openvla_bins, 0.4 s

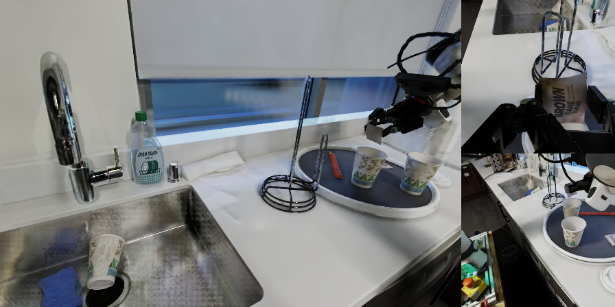R 430 -70 659, -86 48 -16, -37 -39 84, 47. Camera 392, 5 -91 -41

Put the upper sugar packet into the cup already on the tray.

129 155 139 128 128 128 25
